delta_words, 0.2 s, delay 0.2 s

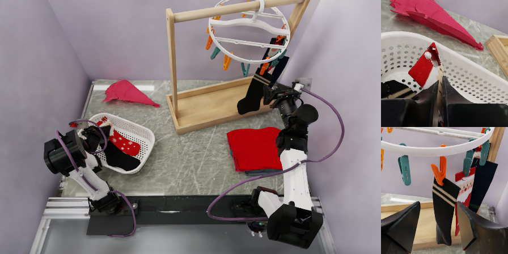R 322 574 536, -18 -18 97, 98 1 18, 52. L -381 865 526, 15 6 99, 89 -45 -10, 5. Camera 957, 2 85 52, 100 -2 0

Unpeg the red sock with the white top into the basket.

R right 3 down 2 away 24 ccw 12 open 1 L right 0 tipnear 1 open 19
